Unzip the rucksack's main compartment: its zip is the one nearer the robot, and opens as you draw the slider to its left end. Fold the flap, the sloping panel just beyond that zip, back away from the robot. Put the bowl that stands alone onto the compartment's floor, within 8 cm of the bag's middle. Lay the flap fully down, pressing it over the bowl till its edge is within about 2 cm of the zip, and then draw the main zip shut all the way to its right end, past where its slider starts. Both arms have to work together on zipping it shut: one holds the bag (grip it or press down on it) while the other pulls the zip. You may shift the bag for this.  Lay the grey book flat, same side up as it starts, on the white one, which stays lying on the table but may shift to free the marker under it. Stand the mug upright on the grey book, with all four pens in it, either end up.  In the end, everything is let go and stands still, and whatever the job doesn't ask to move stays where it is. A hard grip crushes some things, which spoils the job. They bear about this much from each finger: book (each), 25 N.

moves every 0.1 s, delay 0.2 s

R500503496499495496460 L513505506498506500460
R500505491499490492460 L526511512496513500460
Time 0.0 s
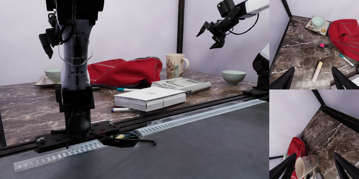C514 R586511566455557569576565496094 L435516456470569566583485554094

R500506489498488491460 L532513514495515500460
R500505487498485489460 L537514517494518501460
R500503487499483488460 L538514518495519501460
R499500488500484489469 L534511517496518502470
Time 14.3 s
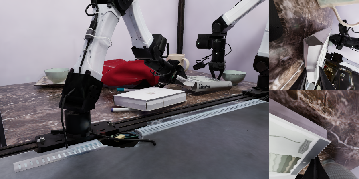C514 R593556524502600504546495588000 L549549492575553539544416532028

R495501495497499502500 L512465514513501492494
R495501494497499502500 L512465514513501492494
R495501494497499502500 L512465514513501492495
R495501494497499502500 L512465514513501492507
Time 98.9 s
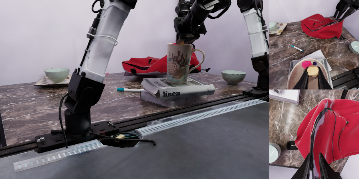C514 R562517552472596490424485563023 L538507474479561576596499527022

R503500499
R503500499
R503499499
R502499499
R502498499
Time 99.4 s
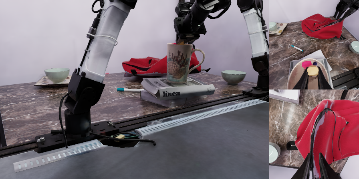C514 R562518552473596490423484562023 L538507474479561576596499527022

R502498499
R502498500
R501498500
hold
hold
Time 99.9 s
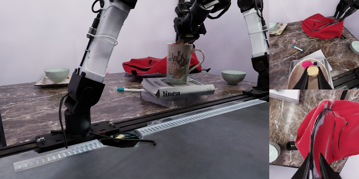C514 R562517552473596491423484562023 L538507474479562576596499527022

R500499500500500500477 L500500500500500500514
R500499500500501500477 L500500500500500500511
R500499500500501500478 L500500500500500500507
hold
hold
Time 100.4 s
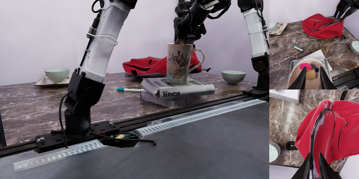C514 R562517552473596491423484562023 L538507474479562576596499527033

hold
R496503493502498501490 L496486498501499496500
R492507485504496502490 L491472496502497491500
R491508484504495502490 L490468496502497490500
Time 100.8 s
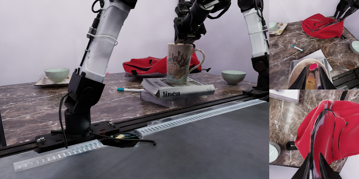C514 R562517552473596491424484563023 L538507474479562576596500527033

R485509479506493503490 L478468503499493485500
R480511478507491505490 L467470510496490479500
R481511482506492505490 L470475510495491480500
R478510480506491506490 L465481512493490479500
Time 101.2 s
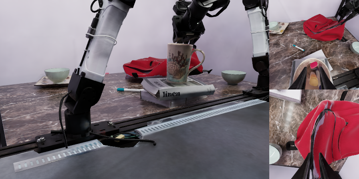C514 R562520547474596495422482560023 L534504474478564574595496531033

R476511481507490506490 L467489510490491479500
R478510486507491506490 L477494505491494482500
R478510486509490506490 L473498507489492481500
R478512486510489507490 L472501507488492479500
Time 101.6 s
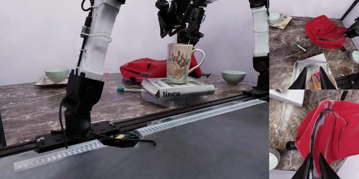C514 R559523539472596497419478555023 L523502480479571567589484544033

R481517491513488507490 L469505508486490477500
R483519495513487508490 L466507510486489475500
R485514502511489506490 L471510508486489474500
R487509507510491505490 L476513507486490474500
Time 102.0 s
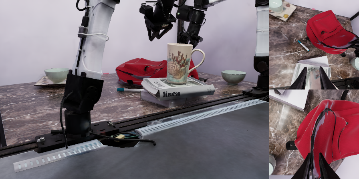C514 R557527534468595501417472548023 L511505484482581556579478557033

R486505507508492503526 L481514507486490473500
R487505506507492503526 L482515509487490473500
R487505505506493502524 L484519510486489473500
R490506503505493501500 L485523511486489474500
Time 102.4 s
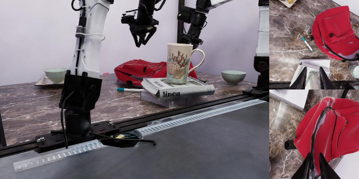C514 R556528535465594504417467545046 L499512488493591540564474572033

R493506501503495500500 L486526513485490474500
R494506501502497500500 L486527513485490474500
R499491501 L486525514485489474500
R503477501 L486522515486489474500
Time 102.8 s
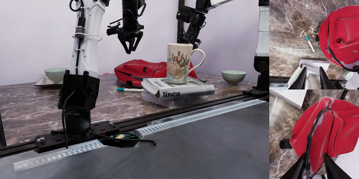C514 R554527535464593506415464539047 L491521491504596527550475583033

R509469509496503498500 L487518515487489474500
R514463516492507496500 L487516516488489474500
R519474524487511494500 L488512514489489475500
R523487525484512493500 L491509513490490476500
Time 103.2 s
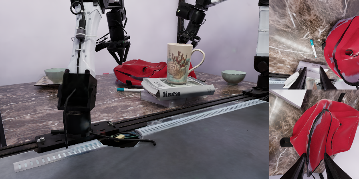C514 R553519539463593508416463540047 L481532497519597512532482593033

R525500517482511491500 L494505510492492479500
R521502504484507493500 L501498506495495483500
R516498500486506495500 L506491503498497487500
R514495500487506496500 L510487501500499489500
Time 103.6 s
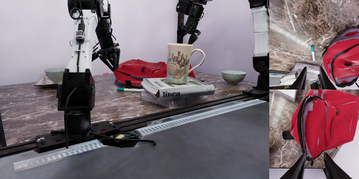C514 R557519548468595503419471551047 L475538500530595506522487597033

R513494503488506497500 L510486502501499491500
R513496504489507497500 L509487503502499492500
R514497501489506496500 L508487503502499492500
R512496500489506497500 L506489503502499493500
